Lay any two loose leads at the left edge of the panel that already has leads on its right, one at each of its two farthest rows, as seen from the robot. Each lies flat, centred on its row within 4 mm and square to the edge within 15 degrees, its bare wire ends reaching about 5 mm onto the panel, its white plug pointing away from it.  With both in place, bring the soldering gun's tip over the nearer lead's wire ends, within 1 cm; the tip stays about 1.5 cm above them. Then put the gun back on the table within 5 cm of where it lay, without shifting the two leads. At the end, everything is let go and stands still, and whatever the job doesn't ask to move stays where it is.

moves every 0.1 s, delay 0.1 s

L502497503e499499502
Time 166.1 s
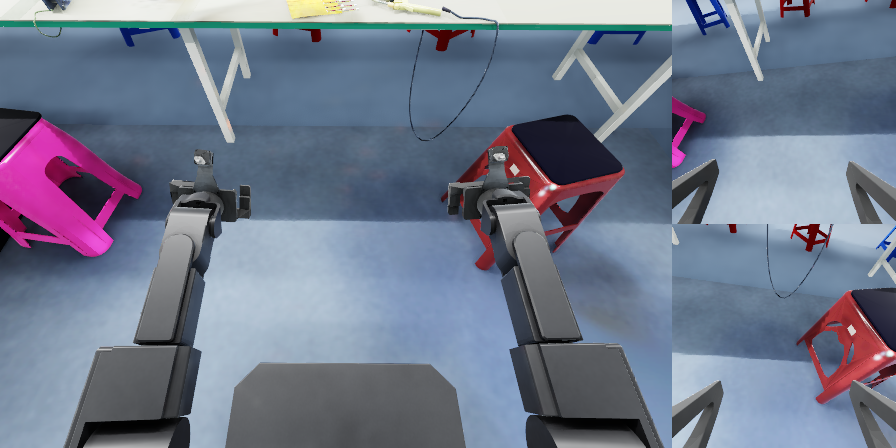C560 R575628352510553584599483499099e581605234 L437630352491553584599514501099e432606234

L512490508501504499500e496498508
L522477519503508498500e491495519
L532462529505511498500e485491530
L538450535507514499500e480486539
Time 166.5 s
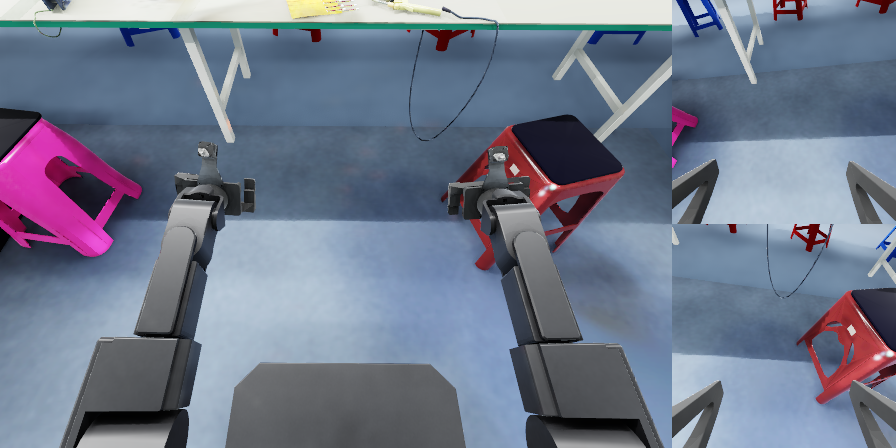C560 R575628352510553584599483499099e581605234 L442626356497552585599511497099e430604239

L547440535508517499500e477481545
L551436531507520500500e474475550
L555434524505522502500e472468553
L555437516503523504500e470461554
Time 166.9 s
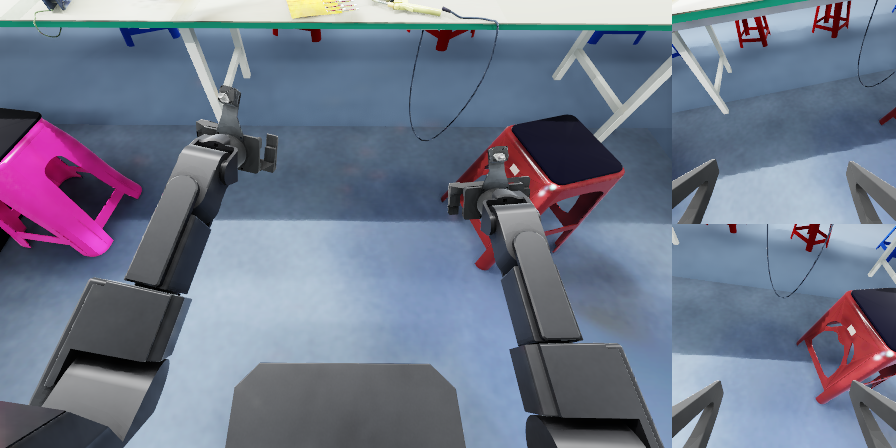C560 R575628352510553584599483499099e581605234 L457608368516547587597508478099e423599254

L553441507502524506500e470454553
L547450498500523509500e470448549
L537461490497522511500e469442544
L527472482494521514500e470437539
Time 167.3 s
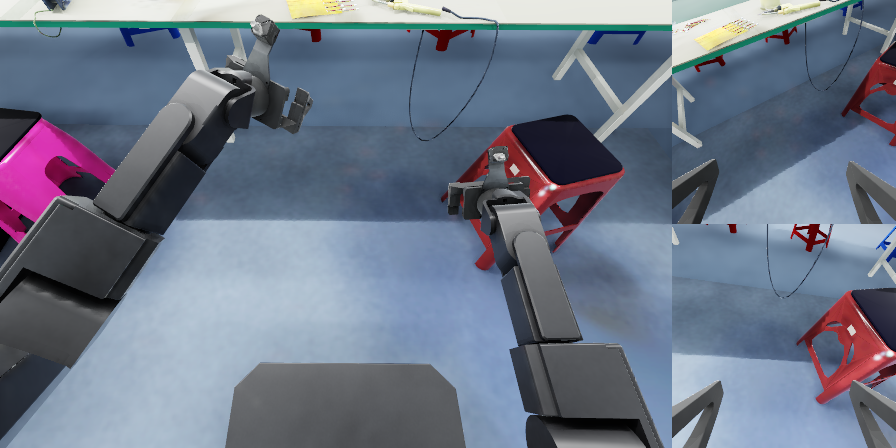C560 R575628352510553584599483499099e581605234 L480584371541550576584512447099e410578277

L512481478492518517500e471434531
L499489474490515518500e472432524
L487496472488512518500e474432516
L474501470486509519500e475434508
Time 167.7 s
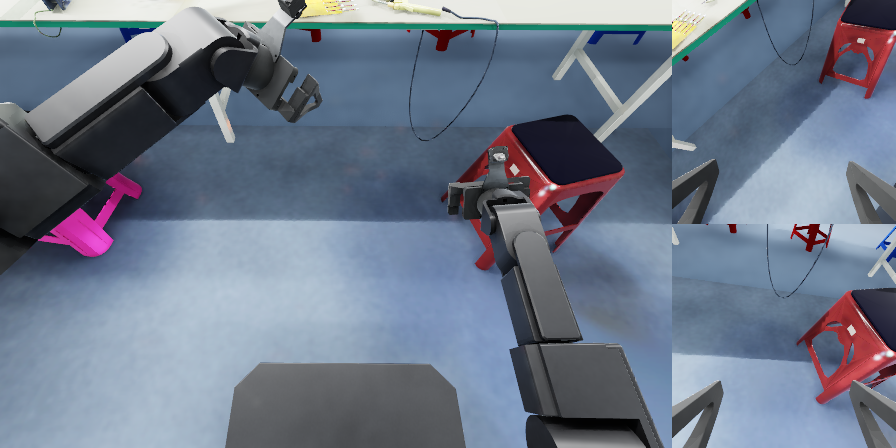C560 R575628352510553584599483499099e581605234 L483577363545569557566517427099e400553289

L464503469485505518500e477438501
L458503469484502517500e479442495
L455503468484500515500e481448490
L455502468485499513500e483454487
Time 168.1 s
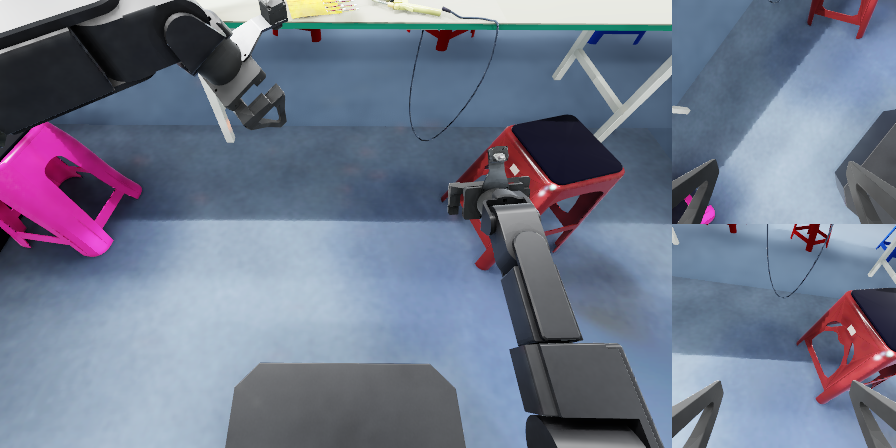C560 R575628352510553584599483499099e581605234 L469578352529588536560513421099e391529290

L456502467485498511500e484460484
L460501469486497509500e487467484
L466500472488496507500e489473485
L474500475490497505500e491479487
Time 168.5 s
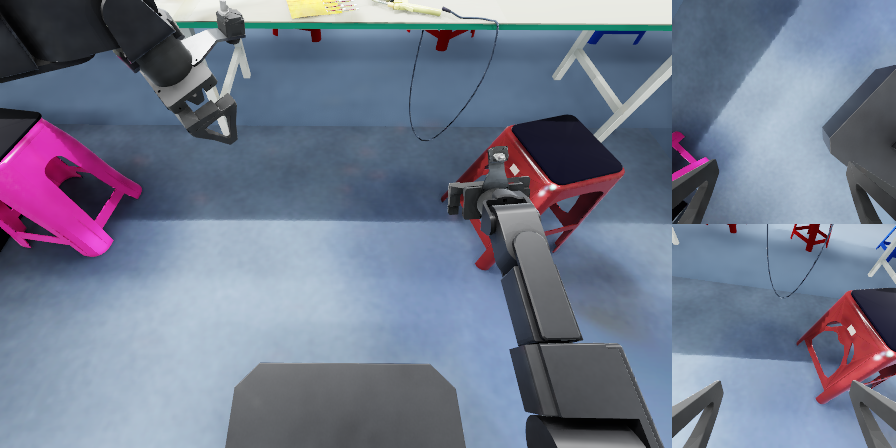C560 R575628352510553584599483499099e581605234 L452578342516597518563504422099e386514285

L482501479493498504500e493486490
L490501485496499502500e496492493
L497502490497501500500e498497497
L500502494
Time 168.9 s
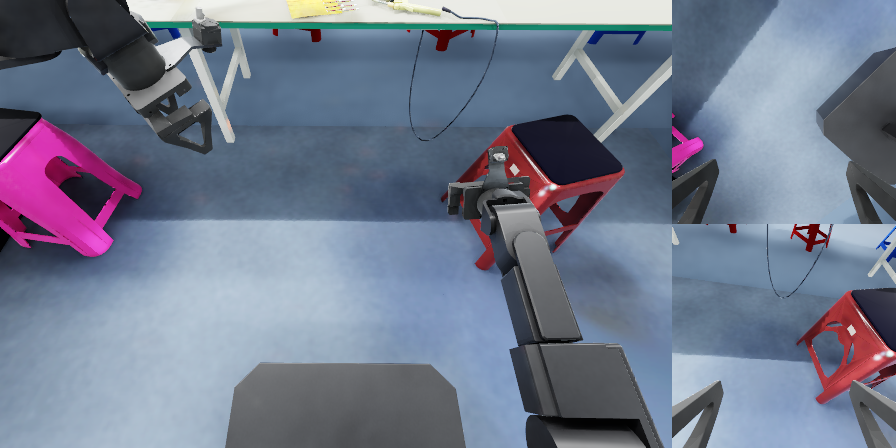C560 R575628352510553584599483499099e581605234 L446577336511599512566501425099e384508281

L500502495
L499502496
L499502496
L500501496
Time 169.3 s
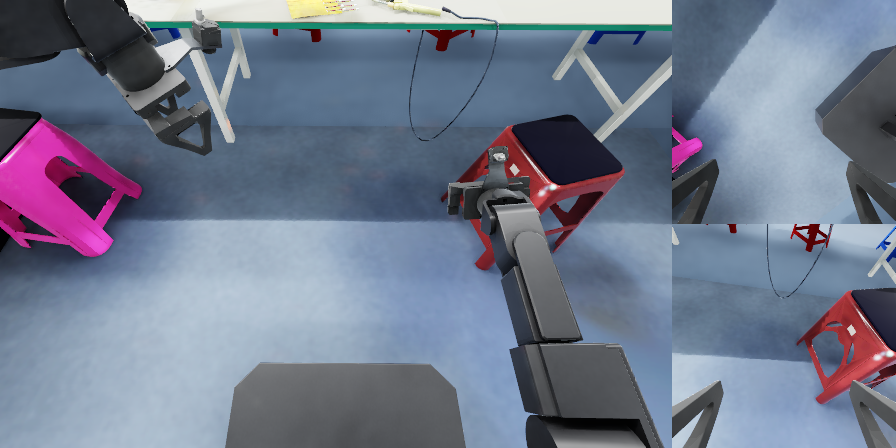C560 R575628352510553584599483499099e581605234 L446577336511599511565501424099e383508281

L500501497
L500500498
hold
hold
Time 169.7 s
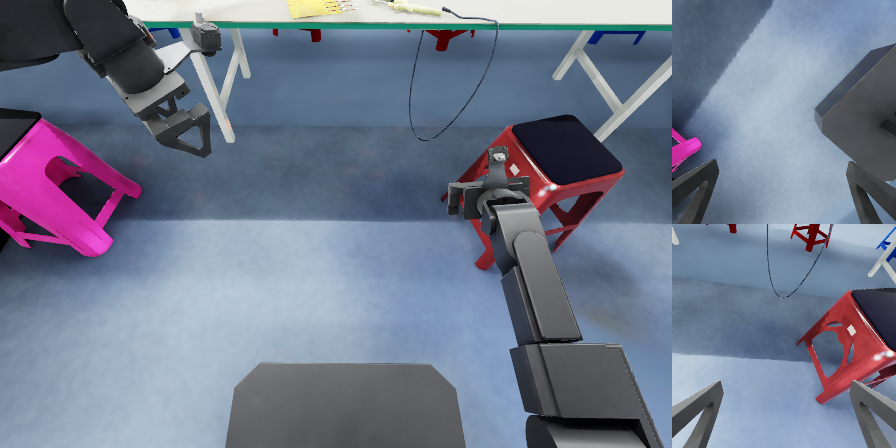C560 R575628352510553584599483499099e581605235 L446578335511599510565500424099e383508281

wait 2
R497496503500499500500e501499503
R489485510501496501500e506497511
R477468521503492502500e513493522
R463447532506486503500e520487536
R455429534507482502500e526481545
R446422528506479501500e530474550
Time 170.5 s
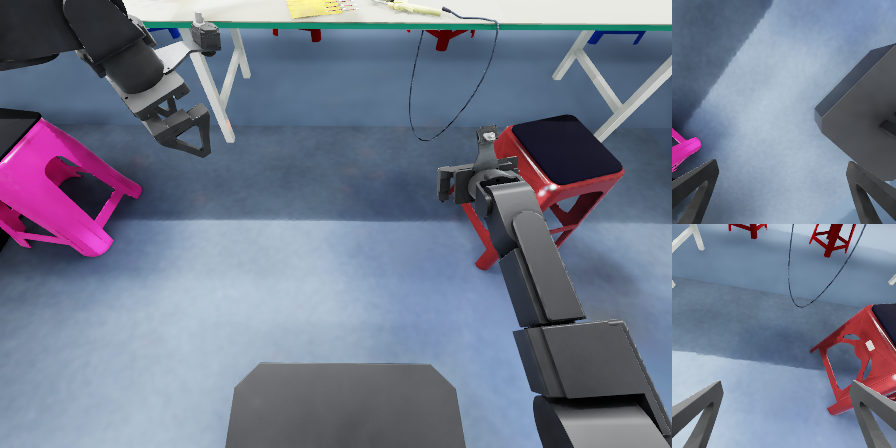C560 R565619359498553585599487511099e586602244 L446578335511599510565500424099e383508281

R439422518505475499500e533466553
R438427505502472496500e535459553
R441436490499471492500e536451552
R449447476497471488500e536444548
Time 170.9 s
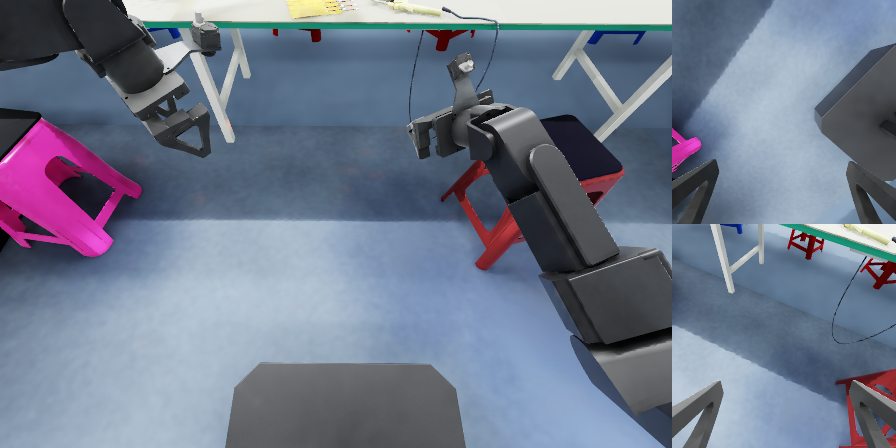C560 R542593364470554578589487543099e598588264 L446578335511599510565500424099e383508281

R460462462493471484500e535439541
R476475453490473481500e533435534
R492486447487476479500e532433526
R509494444486479477500e530434518
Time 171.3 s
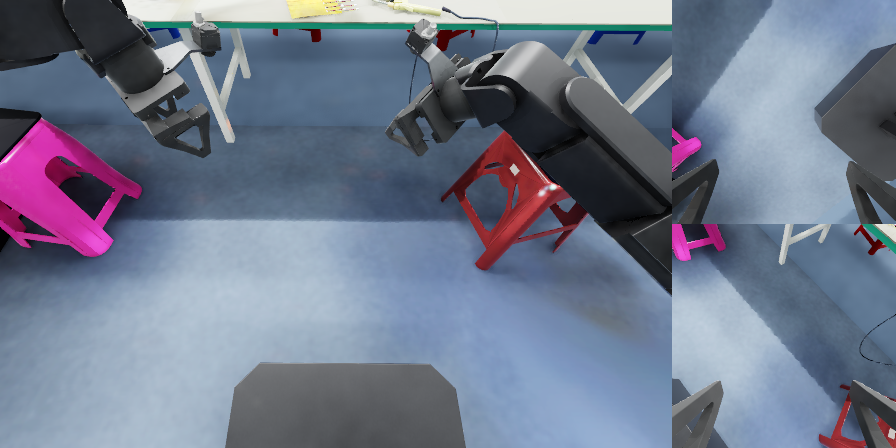C560 R528582349458573554563481575099e611565279 L446578335511599510565500424099e383508281

R522500443485482476500e527437510
R532502443483486477500e525441503
R537501445483488479500e522447498
R539499450485491481500e519453493
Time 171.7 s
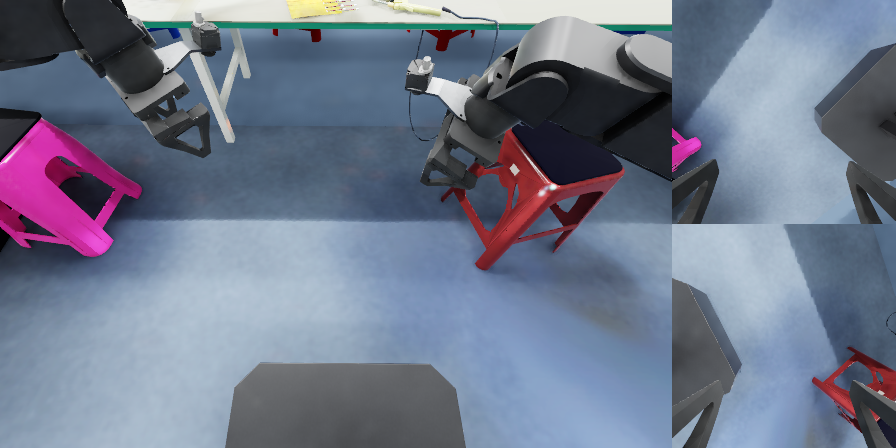C560 R536583330474593527541485590099e621543284 L446578335511599510565500424099e383508281

R537498455486494483500e516461491
R531497461488495487500e512469491
R522497470491496492500e509478492
R514497480494498495500e506487494
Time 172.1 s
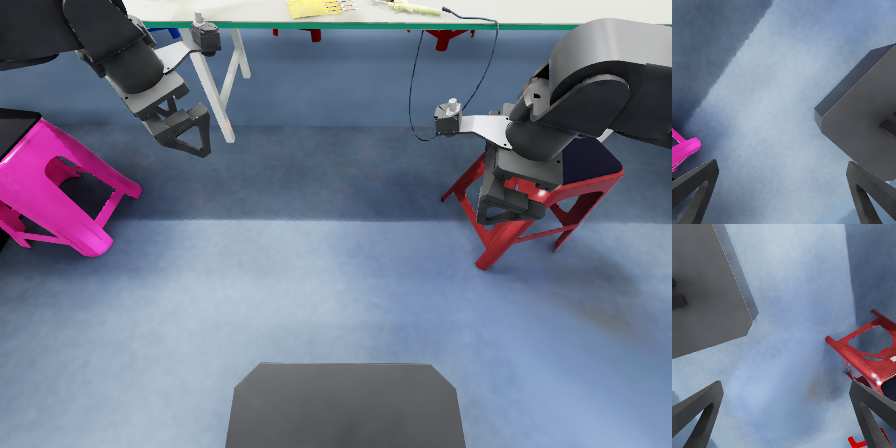C560 R552583312497600504531497595099e627527281 L446578335511599510565500424099e383508281

R505498489497498498500e503494497
R500498494
R500498495
R500498496
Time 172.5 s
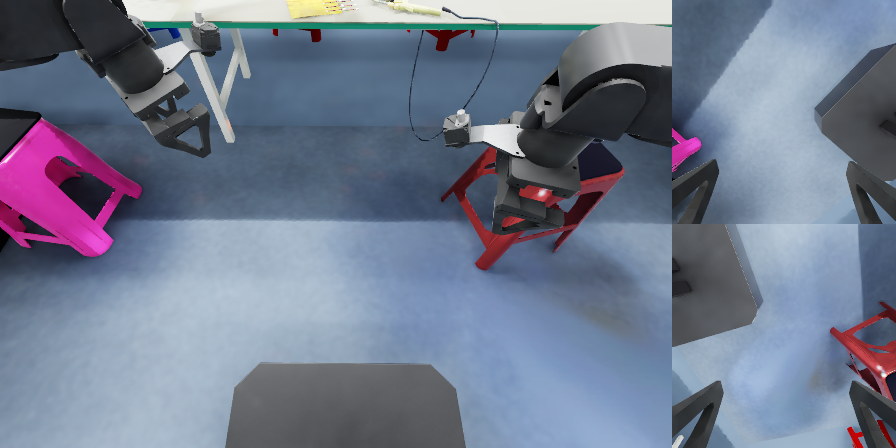C560 R554583309500600501529499596099e628525280 L446578335511599510565500424099e383508281

R500498496
R500498496
R500498497
R500499497
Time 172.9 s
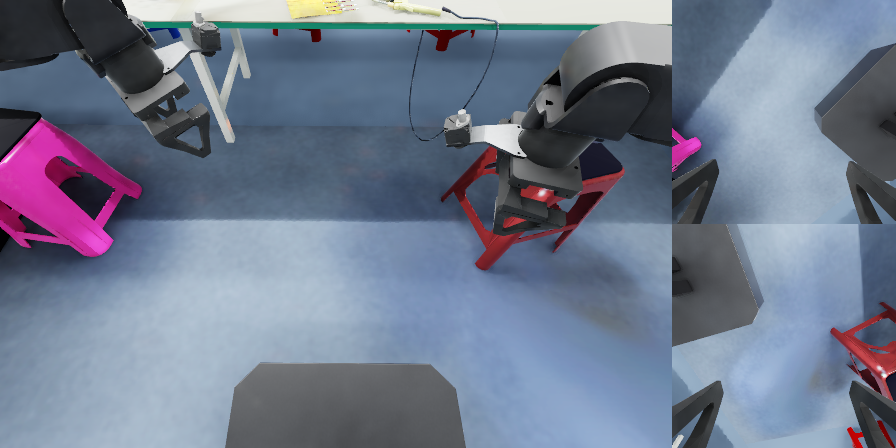C560 R554582309500600501529499596099e628524280 L446578335511599510565500424099e383508281

hold
hold
hold
hold
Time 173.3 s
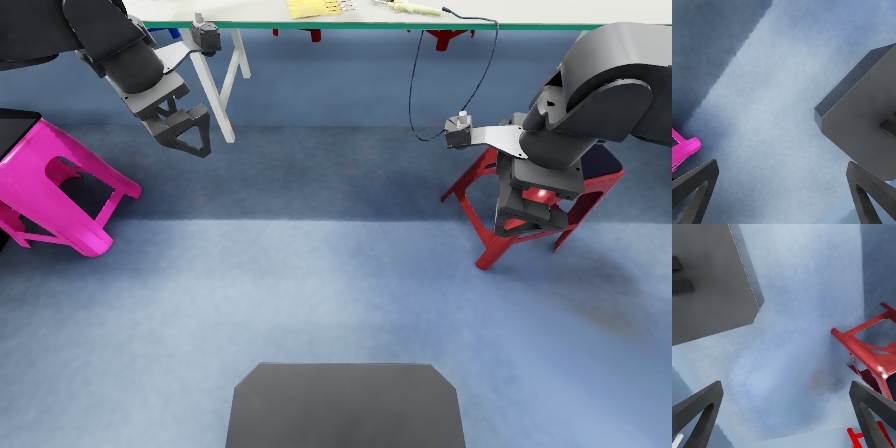C560 R554582308500600500528500596099e628524280 L446578335511599510565500424099e383508281

B505500499
B510500499
B515500500
B519500500
B520500500
B521500500
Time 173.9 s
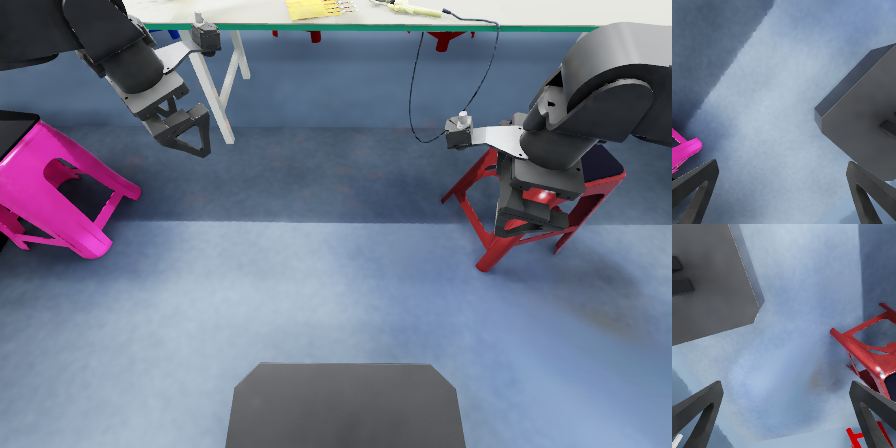C560 R556584305500600500528500596099e630526277 L448580332511599510565500424099e385510278

B520500500
B520500500
B520500500
B520500500
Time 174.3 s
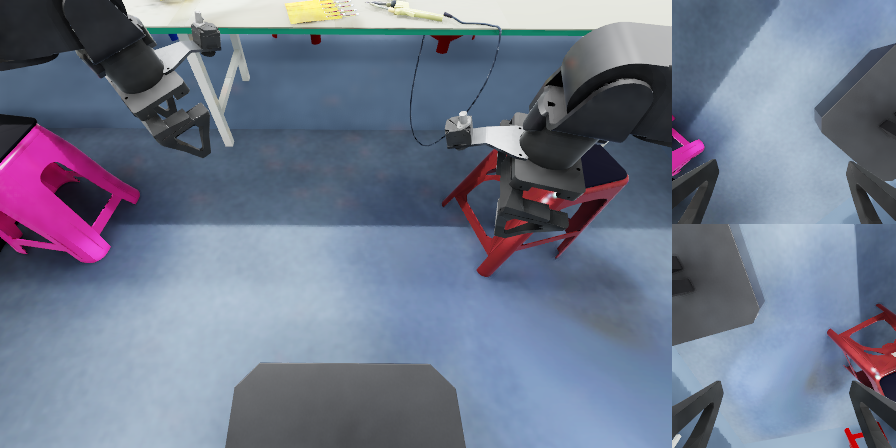C559 R553583309500600500527500596099e628525282 L445579336511599510566500425099e383509281

B521500500
B521500500
B521500500
B521500500
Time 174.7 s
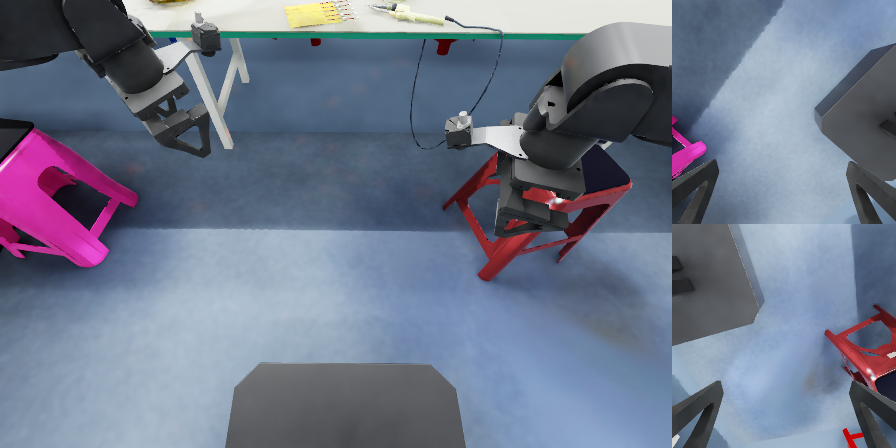C560 R555585310500600500528500596099e629527282 L446581337511599510565500424099e384511282

B520500500
B520500500
B520500500
B520500500
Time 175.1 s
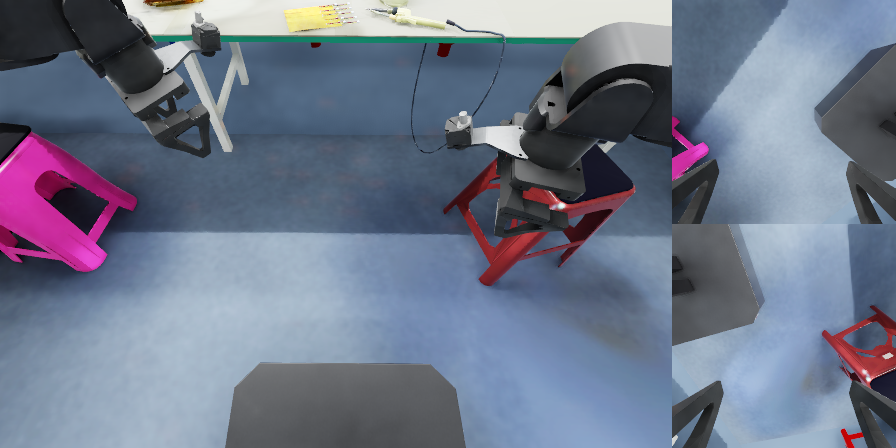C560 R555581310500600500527500596099e629523282 L446577336511599510566500425099e384507281

B521500500
B521500500
B521500500
B521500500
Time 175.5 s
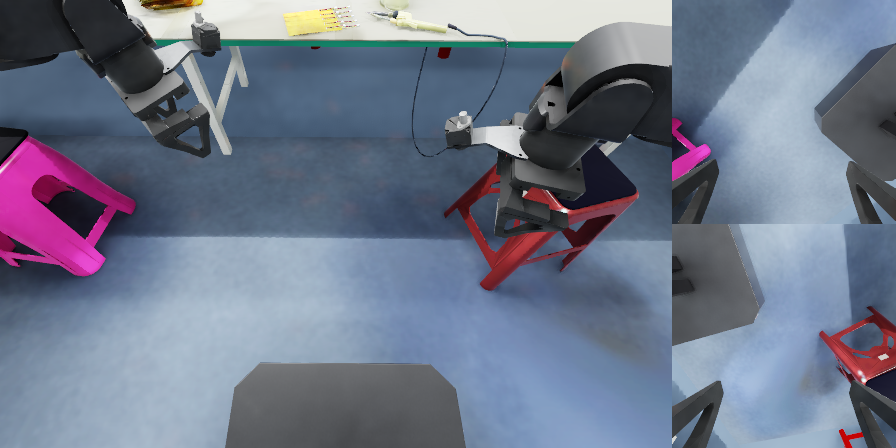C559 R555580308500600500529500596099e629521280 L447575336511599510565500424099e384505281

B520500500
B520500500
B520500500
B520500500
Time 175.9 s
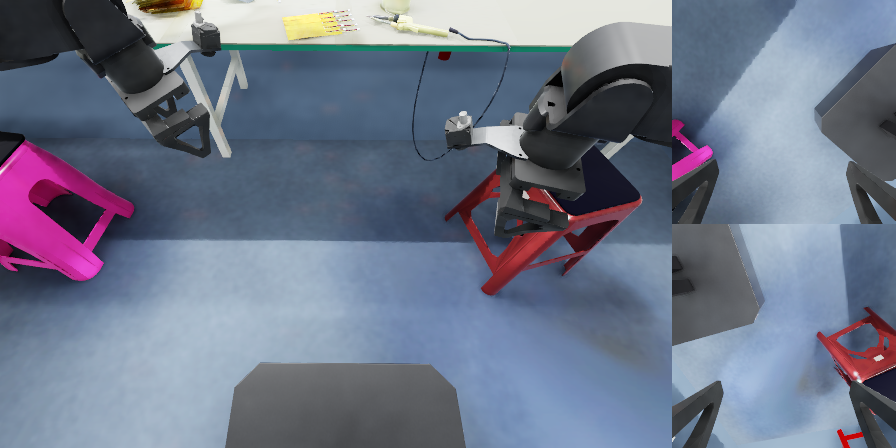C560 R554583305500600500529500596099e627525277 L445579334511599510564500424099e382509280

B521500500
B521500500
B521500500
B521500500
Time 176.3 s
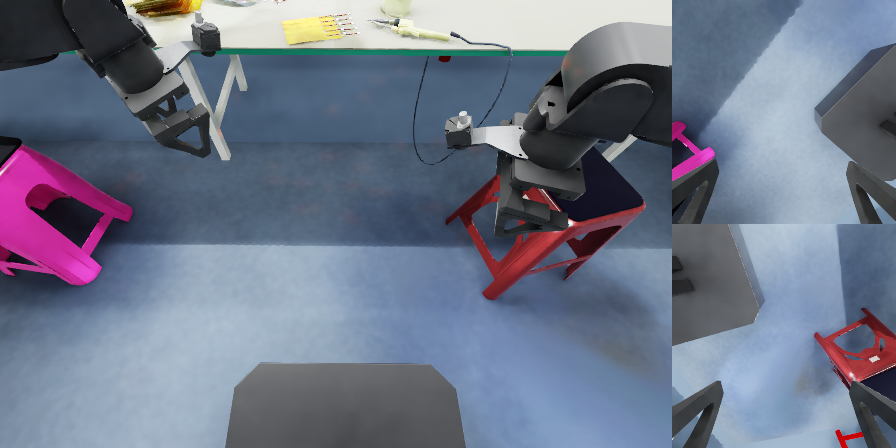C560 R554583307500600500528500596099e628525279 L446579334511599510565500424099e383509279

B520500500
B520500500
B520500500
B520500500
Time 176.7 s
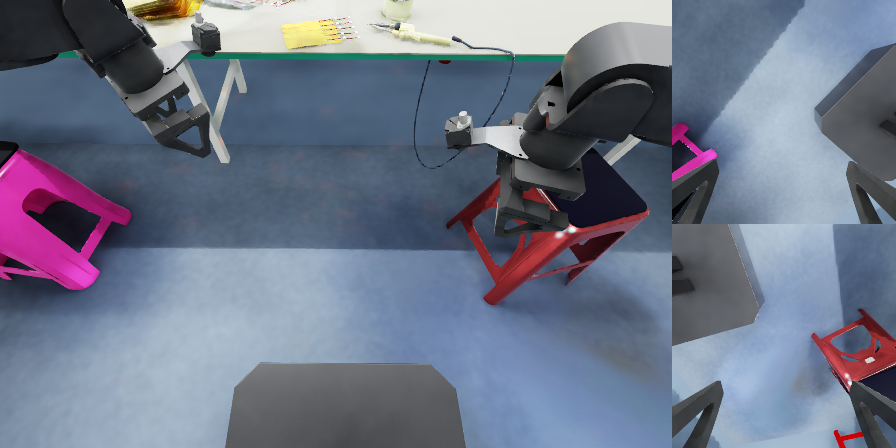C560 R556584306500600500528500596099e630526278 L448580333511599510565500424099e385510278

B521500500
B521500500
B521500500
B521500500
